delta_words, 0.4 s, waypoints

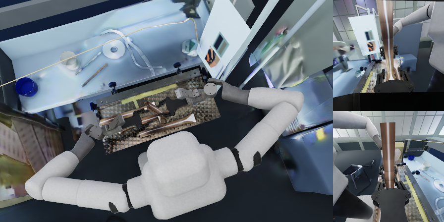R -29 1028 264, -93 22 -30, -31 -1 95, 32. L -76 1066 245, 95 0 32, 32 0 -95, 49. Camera 1229, 1 97 25, 100 -1 0

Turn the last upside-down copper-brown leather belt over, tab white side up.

R left 4 up 4 near 5 tipnear 2 tipleft 8 close 32 L right 2 tipaway 0 open 1
